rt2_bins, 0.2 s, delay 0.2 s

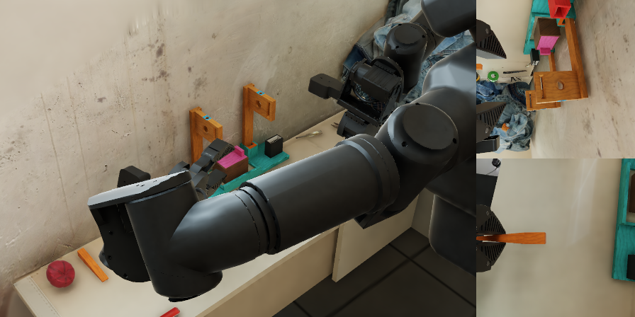R 298 -46 68, 8 14 -99, 15 -98 -13, 9. L 415 187 173, 37 -90 -24, -6 -28 96, 57. Camera -318 775 904, 60 -51 -61, -65 -76 0

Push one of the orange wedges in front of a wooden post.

0 134 130 133 140 119 137 255 113 120 133 144 123 125 131
